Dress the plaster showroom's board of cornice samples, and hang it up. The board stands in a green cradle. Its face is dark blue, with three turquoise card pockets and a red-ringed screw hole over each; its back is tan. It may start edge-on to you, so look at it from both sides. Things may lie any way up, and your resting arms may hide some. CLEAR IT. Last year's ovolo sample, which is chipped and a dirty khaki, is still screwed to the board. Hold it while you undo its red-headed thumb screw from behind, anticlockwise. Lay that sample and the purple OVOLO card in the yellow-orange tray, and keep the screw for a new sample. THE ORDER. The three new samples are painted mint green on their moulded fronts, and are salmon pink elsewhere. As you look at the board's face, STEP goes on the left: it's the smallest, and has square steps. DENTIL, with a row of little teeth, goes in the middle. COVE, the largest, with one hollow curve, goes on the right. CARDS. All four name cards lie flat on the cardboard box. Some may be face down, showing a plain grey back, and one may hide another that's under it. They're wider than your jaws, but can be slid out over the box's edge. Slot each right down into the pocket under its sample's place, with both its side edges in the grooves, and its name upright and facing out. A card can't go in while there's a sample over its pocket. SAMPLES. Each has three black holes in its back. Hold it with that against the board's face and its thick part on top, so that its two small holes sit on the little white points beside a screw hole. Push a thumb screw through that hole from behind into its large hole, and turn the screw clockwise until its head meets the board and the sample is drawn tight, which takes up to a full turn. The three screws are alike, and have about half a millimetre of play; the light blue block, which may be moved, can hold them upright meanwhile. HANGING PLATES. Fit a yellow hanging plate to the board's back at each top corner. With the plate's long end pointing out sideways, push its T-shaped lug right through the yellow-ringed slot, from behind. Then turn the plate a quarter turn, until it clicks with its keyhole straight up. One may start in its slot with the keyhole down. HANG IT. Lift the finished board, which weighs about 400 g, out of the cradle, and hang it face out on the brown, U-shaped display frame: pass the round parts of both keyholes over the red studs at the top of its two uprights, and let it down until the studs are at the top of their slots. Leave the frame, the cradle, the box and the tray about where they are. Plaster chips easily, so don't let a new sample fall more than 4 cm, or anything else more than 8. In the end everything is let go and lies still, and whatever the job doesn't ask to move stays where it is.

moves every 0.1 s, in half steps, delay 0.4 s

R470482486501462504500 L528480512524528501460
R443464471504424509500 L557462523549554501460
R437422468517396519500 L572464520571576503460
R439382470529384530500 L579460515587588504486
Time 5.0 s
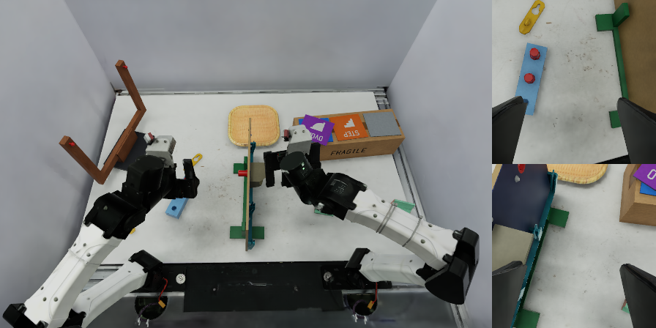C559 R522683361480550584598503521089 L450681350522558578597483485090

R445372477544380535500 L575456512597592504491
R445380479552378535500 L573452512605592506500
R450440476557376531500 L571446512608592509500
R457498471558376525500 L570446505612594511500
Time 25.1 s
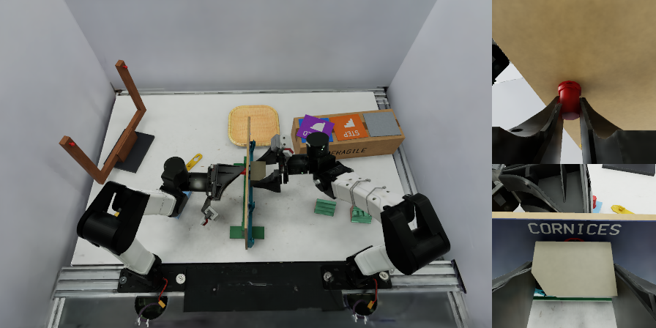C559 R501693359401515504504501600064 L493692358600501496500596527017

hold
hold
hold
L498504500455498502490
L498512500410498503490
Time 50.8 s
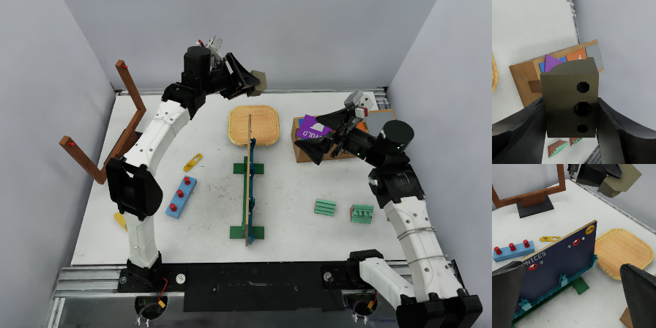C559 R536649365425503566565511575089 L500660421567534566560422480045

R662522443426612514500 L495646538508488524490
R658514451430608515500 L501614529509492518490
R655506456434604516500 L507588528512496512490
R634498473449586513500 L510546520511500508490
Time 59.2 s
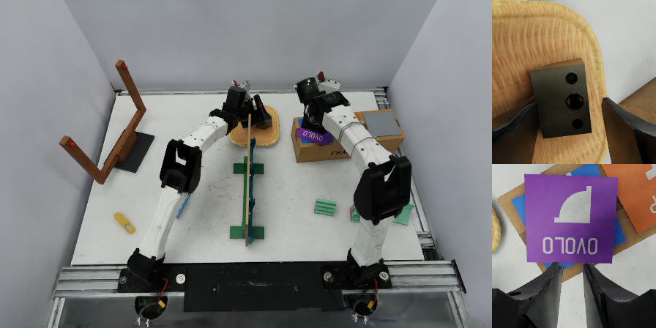C559 R552698405530577556591494459018 L510731441556557560578439485060

R484542540505504483500 L497514495
R511528508501506486500 L497514495
R515512507502506488500 L497514495
R513510509503506493500 L497514495
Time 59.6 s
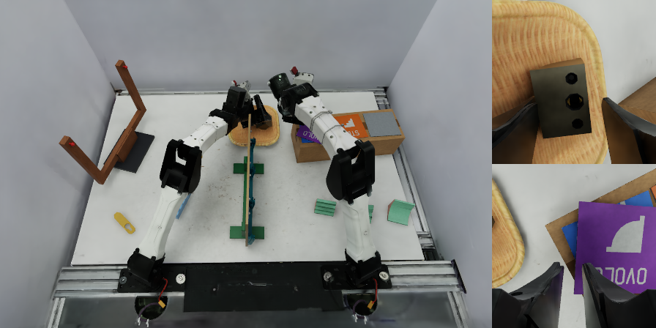C559 R539704420536573557591485462017 L510731441556557560578439485060

R511510508502504492500 L497514495
R509512508501504494500 L497514495
R509512508501504494500 L497514495
R507512507501504494500 L497514495
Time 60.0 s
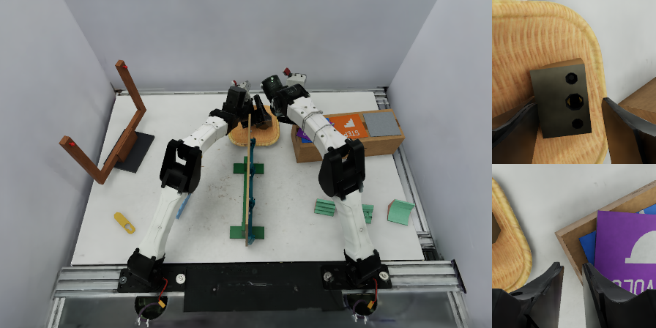C559 R537707422539572558590481462017 L510731441556557560578439485060

R505510507 L497514495
R503504507 L497514495
R499496506 L497514495
R499488506 L497514495
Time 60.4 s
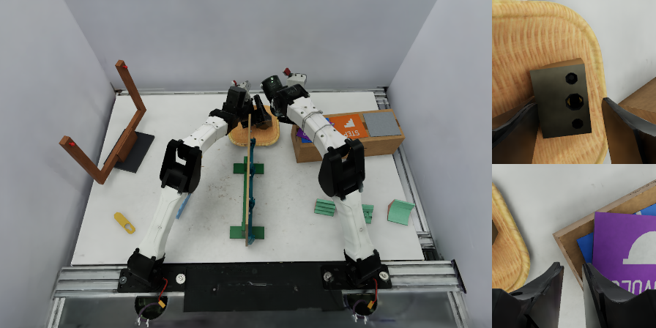C559 R538708422541571557590480461017 L510731441556557560578439485060

R497488506 L497514495
R497488506 L497514495
R497490504 L497514495
R500494502 L497514495
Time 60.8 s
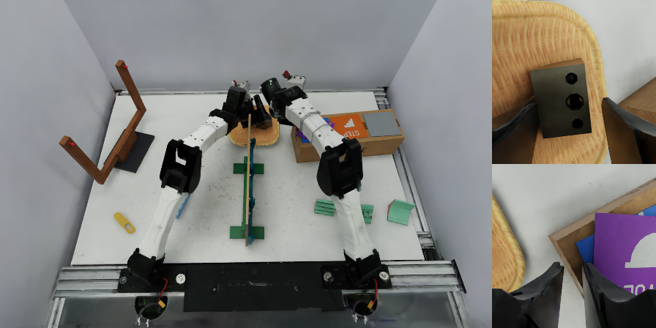C559 R539710422543571556589477460017 L510731441556557560578439485060

L497514495
L497514495
L497514495
L497514495
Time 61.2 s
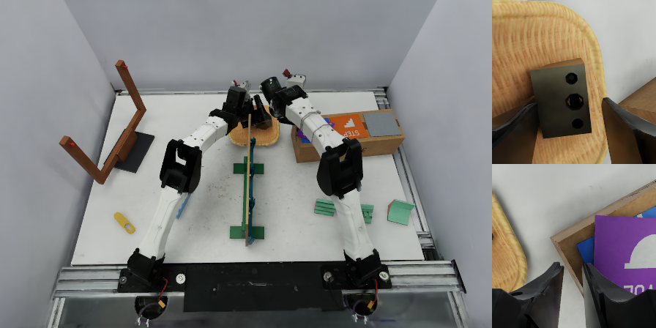C559 R539709423543570557589478460017 L510731441556557560578439485060

L497514495
R497502504504500503500 L497514495
R497506506 L497514495
R498512502 L497514495
R503522493 L497514495
R504522489 L497514495
R506510489 L497514495
R502506492 L497514495
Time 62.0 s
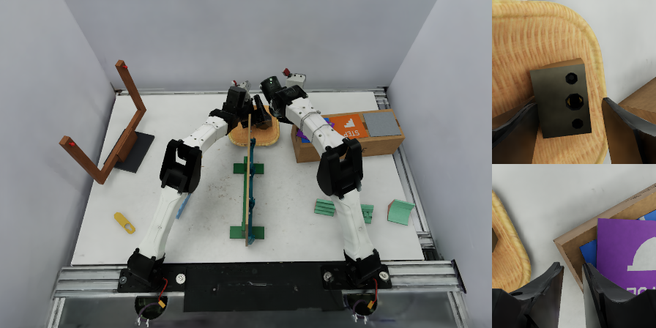C559 R538709424542569558589480459017 L510731441556557560578439485060

R501504496498498502500 L497514495
R510504492 L497514495
R519504487 L497514495
R528506481 L497514495
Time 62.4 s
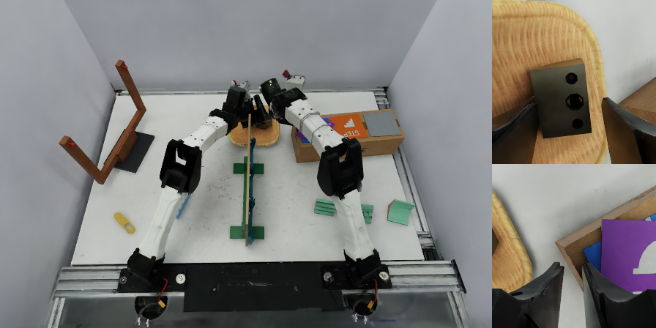C559 R538711424542569559589480459017 L510731441556557560578439485060

R531506475494496499500 L497514495
R540506471492496498500 L497514495
R543508469490496498500 L497514495
R534510470488496498500 L497514495
R535510468483498493500 L497514495
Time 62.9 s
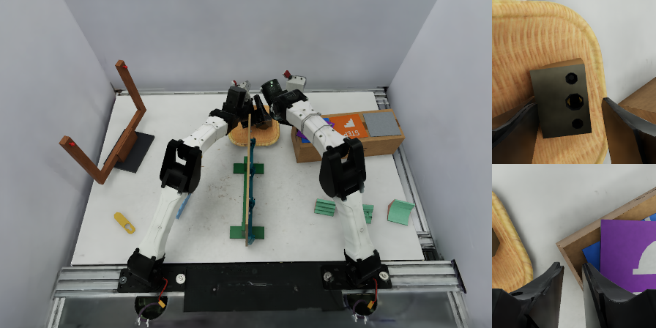C559 R539711424542568560589482458017 L510731441556557560578439485060

R534504470481498490500 L497514495
R532498470481498490500 L497514495
R530490473483498491500 L497514495
R530484471483498491500 L497514495
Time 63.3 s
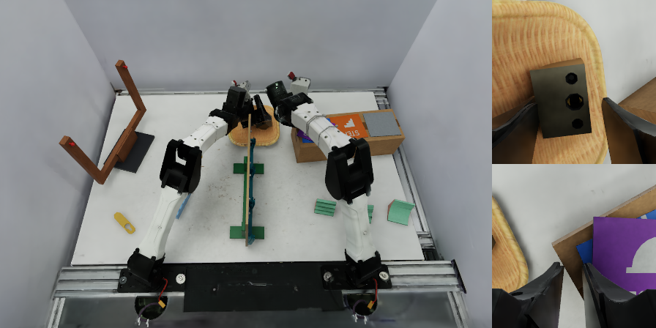C559 R540710423540568562590485458017 L510731441556557560578439485060

R529476475483498491500 L497514495
R524470480487498491500 L497514495
R505460495494496499500 L497514495
R488462508501494506500 L497514495
R504472480498494512529 L497514495
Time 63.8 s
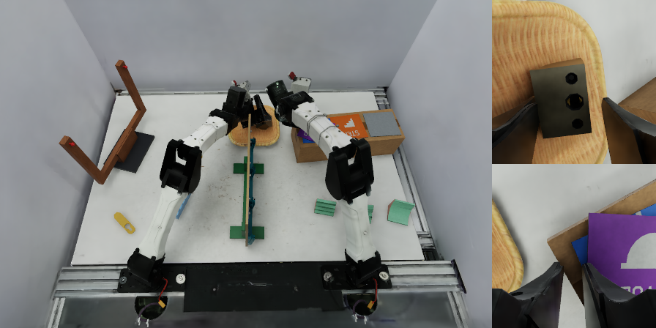C559 R542710421541569559589483459017 L510731441556557560578439485060

R522486451491494517529 L497514495
R525498442487492514521 L497514495
R531478437492494519500 L497514495
R523466445500494522500 L497514495
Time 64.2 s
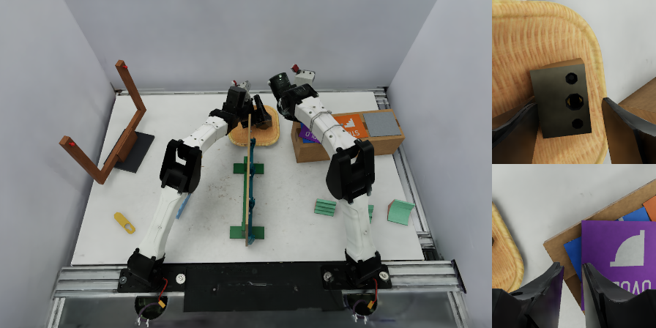C559 R542702422541568561589485458021 L510731441556557560578439485060

R519478443497492524500 L497514495
R518484450496494520500 L497514495
R514492460497494516500 L497514495
R510498467495494513500 L497514495
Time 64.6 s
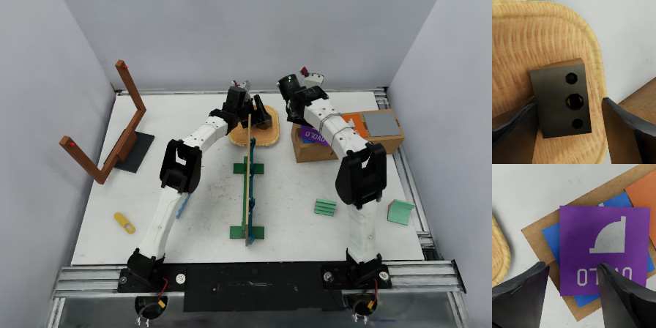C559 R547701415537572558590487458045 L510731441556557560578439485060

R506504469494494511500 L497514495
R505502473496494509500 L497514495
R507500473496494509500 L497514495
R508500471497494507500 L497514495
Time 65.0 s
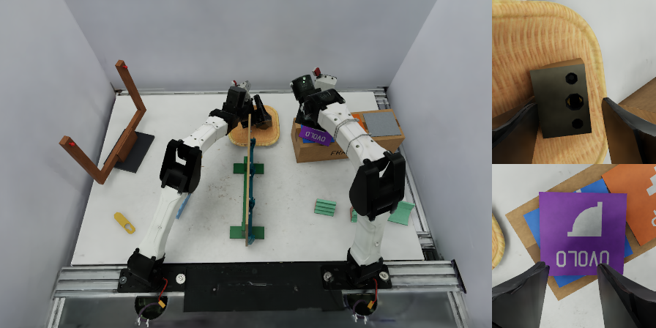C559 R552697409533574558590494458045 L510731441556557560578439485060

R507498473497496507500 L497514495
R505500476497496507500 L497514495
R500504480497494507500 L497514495
R499508482495494507500 L497514495
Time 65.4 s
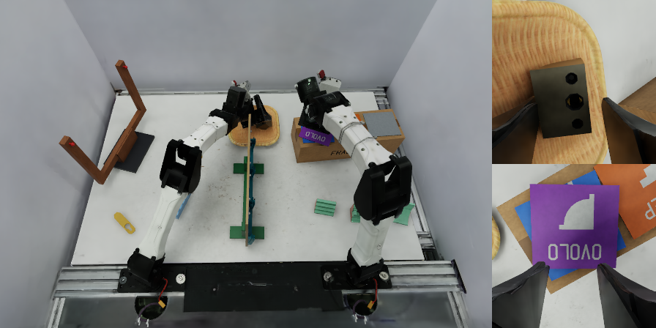C559 R554696406531575558590496457045 L510731441556557560578439485060

R497510483495494505500 L497514495
R496508487495494505500 L497514495
R496506487495494505500 L497514495
R494508487495494505500 L497514495
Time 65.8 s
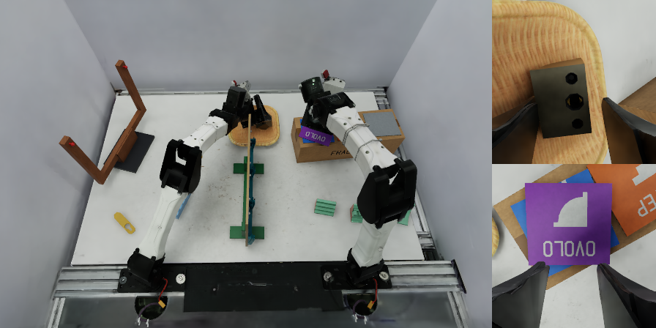C559 R555695404530575558590497457045 L510731441556557560578439485060

R496506487497494504500 L497514495
R498504489 L497514495
R499500496 L497514495
R500498502 L497514495
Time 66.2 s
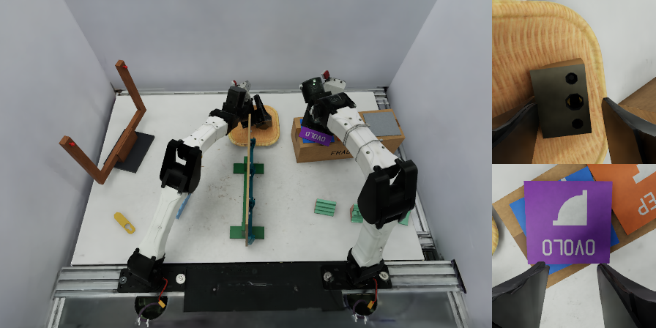C559 R555696404529576558590498457045 L510731441556557560578439485060

R499498504 L497514495
L497514495
L497514495
L497514495
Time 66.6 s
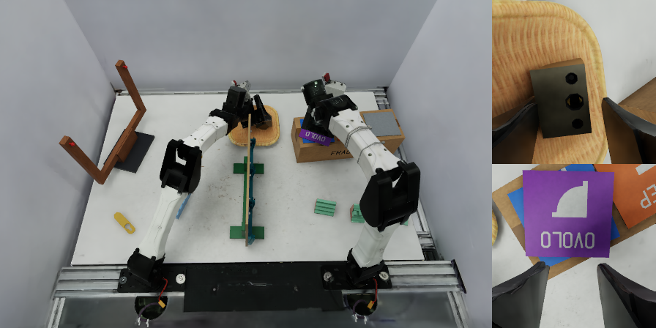C559 R555696402527577557591499459045 L510731441556557560578439485060

R508500514506498503481 L497514495
R515498527513494507481 L497514495
R541506530517494507486 L497514495
R560510526519494508500 L497514495
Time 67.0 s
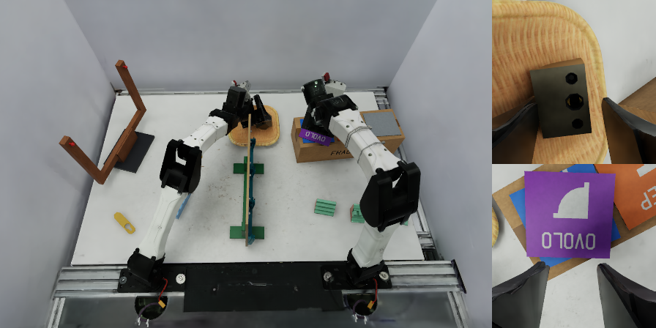C559 R554696402526577558591499459045 L510731441556557560578439485060

R571508524521496508500 L497514495
R568504527523496508500 L497514495
R541498528519494508500 L497514495
R530504524515494505500 L497514495
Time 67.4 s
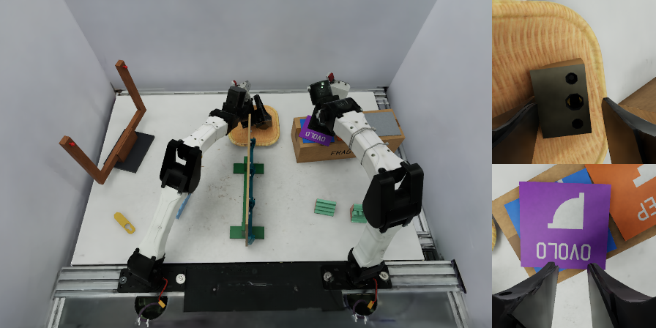C559 R559698404525576560592502460027 L510731441556557560578439485060

R523510517511496504500 L497514495
R523518508507498503500 L497514495
R524516505506500503500 L497514495
R521506508508500502500 L497514495
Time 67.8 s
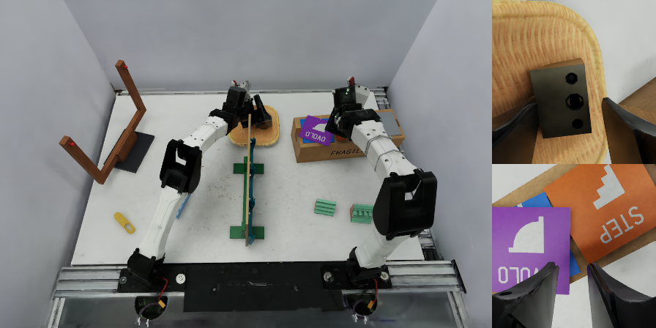C559 R572700406524572565591507458027 L510731441556557560578439485060

R507506505506498501500 L497514495
R499508504 L497514495
R496510501502498502500 L497514495
R496514499 L497514495
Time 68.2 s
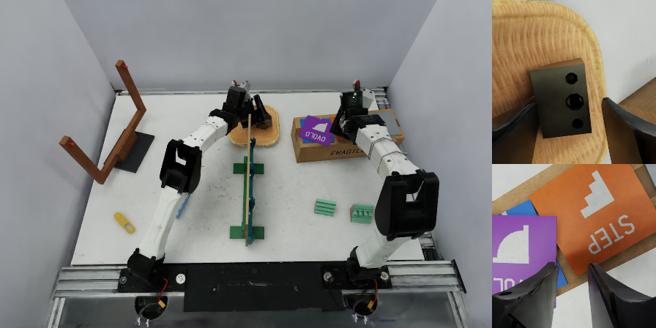C559 R576704406523571566591509459027 L510731441556557560578439485060

R496514499 L497514495
R496518499500500502500 L497514495
R498514500 L497514495
R497506504 L497514495
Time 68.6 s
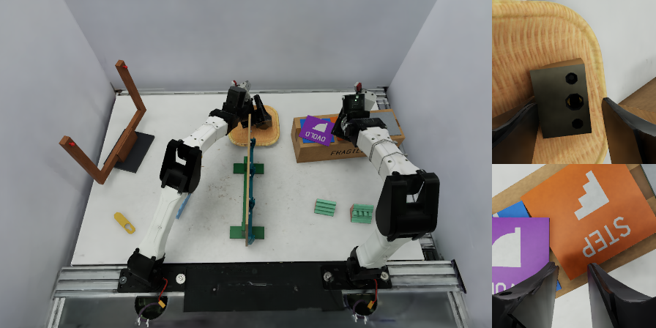C559 R577706406523571567591509459027 L510731441556557560578439485060

R497504504 L497514495
R497504504 L497514495
R498504502 L497514495
R498504502 L497514495
